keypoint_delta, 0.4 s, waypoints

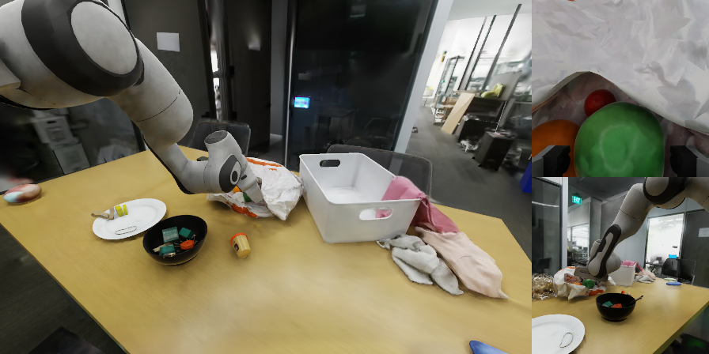R -58 408 702, 29 86 41, 52 21 -83, 77. Camera 477, 0 45 89, 100 0 0

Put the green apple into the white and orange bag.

R481452472497498504502500497
